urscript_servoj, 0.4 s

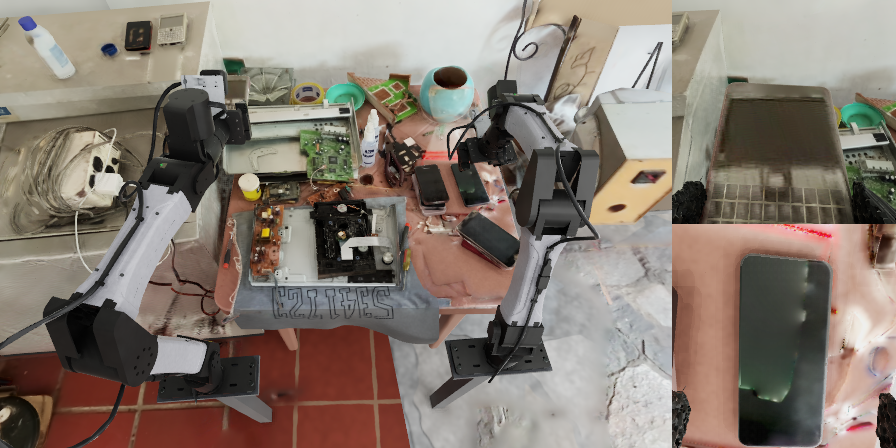R joints -7 120 101 -58 -2 -11, 456 -360 91, 23 0 -97, 6 -100 1, 88. L joints -16 77 75 -14 -10 -3, 429 215 358, 95 -10 -28, -10 -99 0, 68. Camera -189 33 895, 53 -2 -85, -7 -100 -2
servoj([-0.1243, 2.0874, 1.7666, -1.0121, -0.0315, -0.1913]) # right
rq_move(17) # right
servoj([-0.2872, 1.3437, 1.3038, -0.2485, -0.1826, -0.0591]) # left
rq_move(70) # left

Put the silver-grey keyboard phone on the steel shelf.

servoj([-0.1272, 2.1207, 1.7800, -0.9866, -0.0508, -0.1929]) # right
rq_move(20) # right
servoj([-0.2266, 1.3875, 1.4036, -0.3046, -0.1839, -0.0513]) # left
rq_move(99) # left
